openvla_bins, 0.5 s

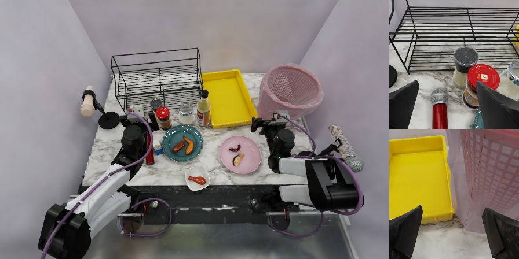R 324 -53 863, -4 -85 52, 100 -3 2, 88. L -219 -58 786, -11 -83 55, 99 -11 4, 79. Camera 852, 0 -49 -87

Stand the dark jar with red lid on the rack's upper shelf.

128 128 128 128 128 128 255 167 148 147 118 130 129 228
